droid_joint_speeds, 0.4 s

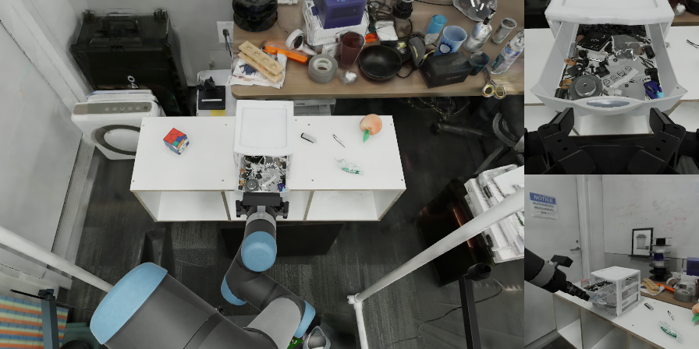R joints -215 -81 147 -199 -66 -24, 504 -69 131, 74 -3 -68, -4 -100 0, 85. Camera 89 -74 1116, 45 1 -89, 0 -100 -1

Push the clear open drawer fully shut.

[0.10, 0.09, -0.17, 0.05, -0.07, 0.08, 0.00]
